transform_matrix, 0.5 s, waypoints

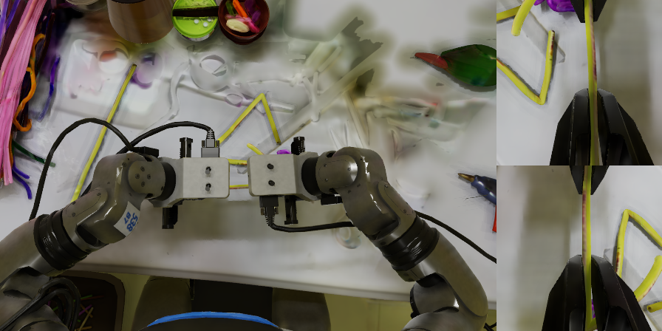R 212 -43 69, -5 65 -76, 100 6 -2, 5. L 210 26 67, -1 -55 -83, -100 0 1, 5. Camera 151 2 795, 12 -4 -99, 0 -100 4
right matrix: -0.036 0.998 -0.054 0.212 0.755 0.062 0.653 -0.043 0.655 -0.017 -0.756 0.069; gripper: 0.005
left matrix: 0.007 -1.000 -0.013 0.210 -0.832 0.001 -0.554 0.026 0.554 0.015 -0.832 0.067; gripper: 0.005

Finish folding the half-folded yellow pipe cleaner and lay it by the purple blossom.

right matrix: -0.035 0.998 -0.054 0.212 0.755 0.062 0.653 -0.043 0.655 -0.018 -0.756 0.069; gripper: 0.000
left matrix: 0.007 -1.000 -0.016 0.209 -0.832 0.003 -0.554 0.026 0.554 0.018 -0.832 0.067; gripper: 0.060
